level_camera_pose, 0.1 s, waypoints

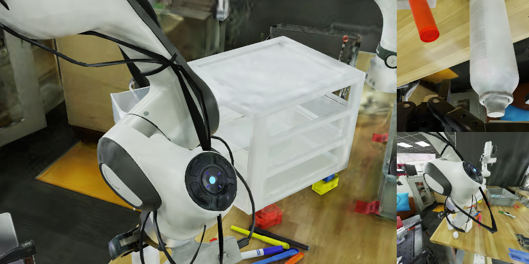R -92 613 611, -32 81 50, -84 0 -53, 83. Camera 760, 0 53 85, 100 0 0
R477653403468581550416500447083

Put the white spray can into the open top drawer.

R476659404469582548416500446083
